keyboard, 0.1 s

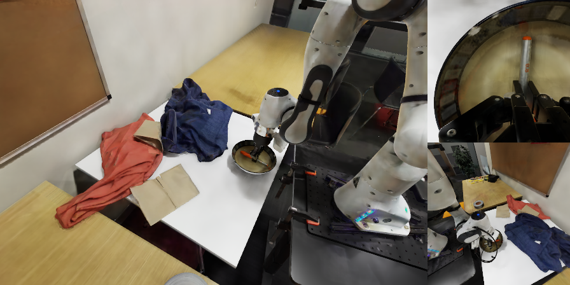R 248 688 636, 0 100 0, -57 0 -82, 11. Camera 719, 6 69 73, 100 -8 0

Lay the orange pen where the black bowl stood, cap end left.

> r16 q3 x11
